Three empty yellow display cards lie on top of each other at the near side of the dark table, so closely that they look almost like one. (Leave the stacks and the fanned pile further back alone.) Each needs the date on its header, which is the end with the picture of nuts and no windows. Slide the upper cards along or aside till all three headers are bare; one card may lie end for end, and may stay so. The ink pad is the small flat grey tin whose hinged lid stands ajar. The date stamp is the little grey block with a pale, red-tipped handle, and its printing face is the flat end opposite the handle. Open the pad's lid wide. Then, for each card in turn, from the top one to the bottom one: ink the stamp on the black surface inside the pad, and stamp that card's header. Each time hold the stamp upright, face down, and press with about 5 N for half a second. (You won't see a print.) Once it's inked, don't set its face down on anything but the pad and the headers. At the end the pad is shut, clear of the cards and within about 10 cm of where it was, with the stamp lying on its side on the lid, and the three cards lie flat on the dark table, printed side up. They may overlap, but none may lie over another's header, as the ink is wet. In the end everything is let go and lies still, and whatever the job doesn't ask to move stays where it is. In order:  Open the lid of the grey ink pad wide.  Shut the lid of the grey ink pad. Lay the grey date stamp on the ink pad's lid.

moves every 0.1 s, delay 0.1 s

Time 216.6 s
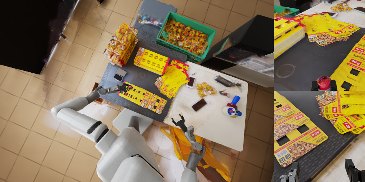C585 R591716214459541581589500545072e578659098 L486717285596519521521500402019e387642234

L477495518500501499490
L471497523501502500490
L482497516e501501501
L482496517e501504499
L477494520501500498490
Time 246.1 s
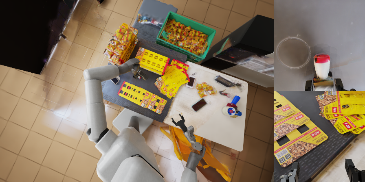C585 R591716214459541581589500545072e578659098 L500735315509599494447499415036e438624282

L473480496501509500490
L471488495500508500490
L471490495500508499490
L468491496501510499490
L464492495500510500490
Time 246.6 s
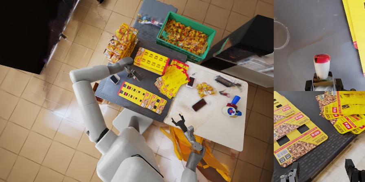C585 R591716214459541581589500545072e578659098 L487729313508599493435500424036e426619279

L478494497500506500490
L478496502501505500490
L471496504501507500490
L470497505500504500490
L474500512
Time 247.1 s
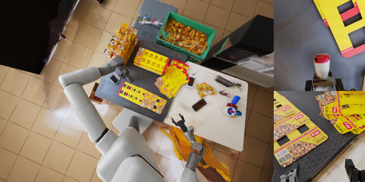C585 R591716214459541581589500545072e578659098 L472727312507599492426500433036e415618274

L473502521
L478502518
L479503516
L476504517
L475502511e492506494
